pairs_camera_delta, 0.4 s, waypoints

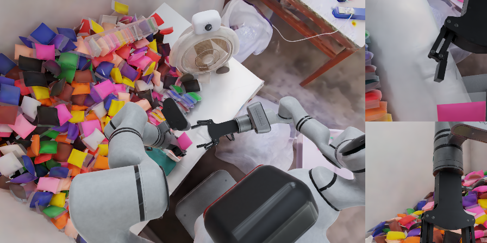R 53 50 733, -96 26 -3, -26 -93 25, 63. L -12 82 741, 35 22 91, 49 79 -38, 49. Camera 849, 0 -26 -97

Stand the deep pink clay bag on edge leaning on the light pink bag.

R: position x=+0 y=+0 z=+0 rotation rx=+0.0 ry=-0.1 rz=+0.0 grip=+1 | L: position x=+19 y=-14 z=+4 rotation rx=+7.6 ry=+9.4 rz=+4.2 grip=-21
